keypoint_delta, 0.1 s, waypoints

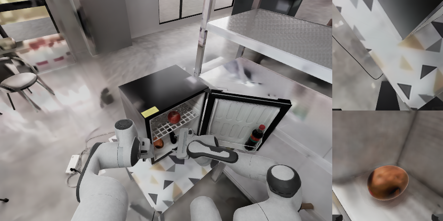R 47 942 613, -82 49 29, 17 -28 95, 78. L -165 768 403, 1 100 -1, 100 -1 7, 78. Camera 1082, -1 71 70, 100 1 0

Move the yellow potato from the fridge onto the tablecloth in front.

R501507509494488494487483494 L500500500504500500496500500
